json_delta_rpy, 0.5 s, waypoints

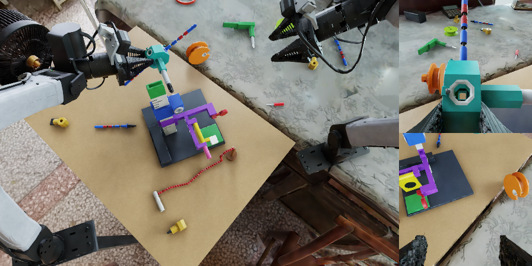R 243 -270 240, 26 75 -61, 94 -33 0, 60. L 368 22 175, 7 -96 -25, -100 -7 0, 26. Camera -83 15 709, 36 -10 -93, -32 -95 -2

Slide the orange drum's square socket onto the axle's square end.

{"right": {"position": {"x": -0.1, "y": 0.5, "z": 0.6}, "rotation": {"roll": 0.2, "pitch": -0.1, "yaw": 0.1}}, "left": {"position": {"x": -11.1, "y": 0.2, "z": -2.2}, "rotation": {"roll": 0.5, "pitch": 0.1, "yaw": 0.1}, "grip": 0.21}}
